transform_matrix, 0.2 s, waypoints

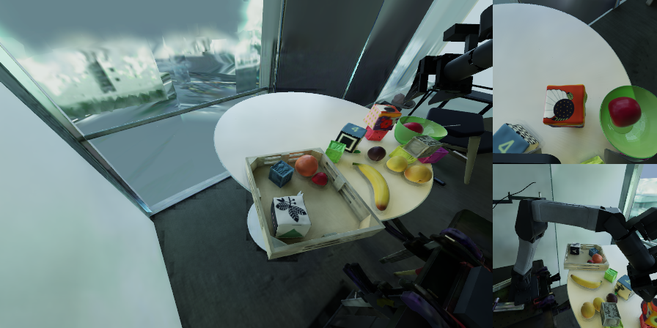R 405 -323 203, 52 -46 -72, -67 -74 -1, 74. Camera 307 422 423, 58 -39 -72, -56 -83 0
matrix: 0.535 -0.669 0.516 0.405 -0.489 -0.743 -0.457 -0.323 0.690 -0.008 -0.724 0.203; gripper: 0.074

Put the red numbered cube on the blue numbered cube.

matrix: 0.501 -0.674 0.543 0.445 -0.457 -0.739 -0.495 -0.344 0.735 0.000 -0.678 0.203
